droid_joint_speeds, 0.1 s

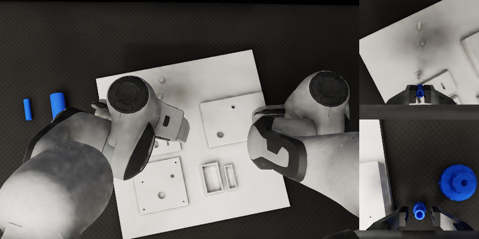R joints 9 29 -5 -133 8 162 40, 509 -227 24, 0 0 -100, 4 -100 0, 36. L joints -7 25 -7 -134 4 159 43, 491 112 55, 0 -3 -100, -27 -96 3, 12. Camera 276 35 1121, 21 0 -98, 0 -100 0

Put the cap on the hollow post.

[0.00, 0.00, 0.00, 0.00, 0.00, 0.00, -0.01, 0.54, -0.02, 0.01, 0.02, 0.01, 0.01, 0.01, -0.03, 1.00]
